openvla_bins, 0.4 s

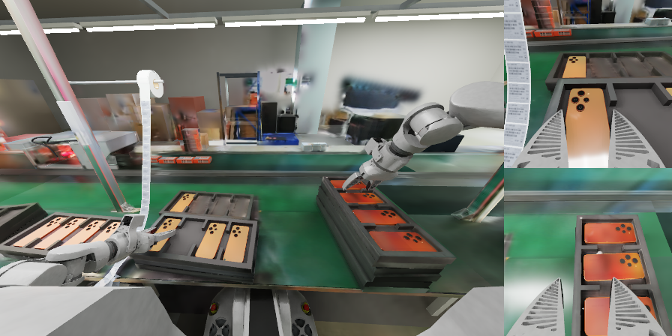R 438 82 645, 4 57 82, 100 1 -5, 86. L -392 281 686, 11 17 98, 99 6 -13, 84. Base. Camera 654, -1 -89 -45

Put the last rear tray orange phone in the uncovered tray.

128 128 128 128 128 128 186 126 107 118 126 127 127 190 128 128 128
